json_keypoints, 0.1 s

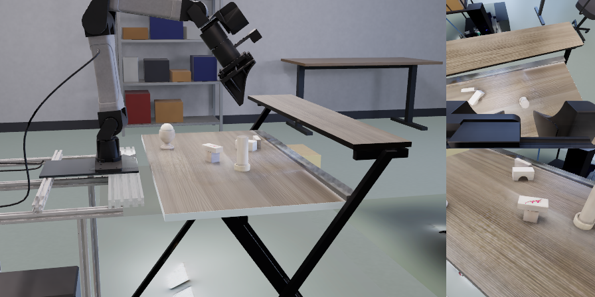R 343 -85 189, 58 -12 -80, -22 -98 -1, 65. Camera 21 -1400 382, 20 95 -24, 98 -21 0
{"arm": {"points": [273.7, -70.2, 285.2, 352.6, -43.7, 189.0, 334.3, -126.3, 188.5]}}

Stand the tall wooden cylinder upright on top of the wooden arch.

{"arm": {"points": [277.2, -80.3, 254.1, 346.7, -55.8, 150.4, 323.5, -136.9, 150.1]}}
